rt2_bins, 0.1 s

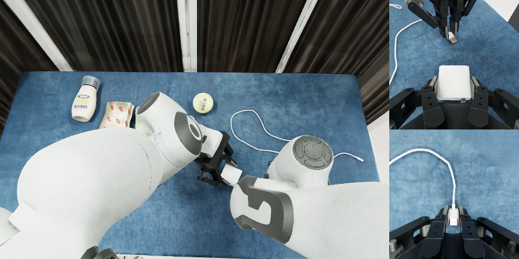R 403 -239 36, -1 0 -100, -100 -6 1, 13. L 450 -120 43, -29 -59 -75, -90 45 0, 47. Camera 245 -43 843, 39 2 -92, 0 -100 -2

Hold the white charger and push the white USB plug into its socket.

0 128 128 128 128 128 116 254 128 122 125 128 128 124 234
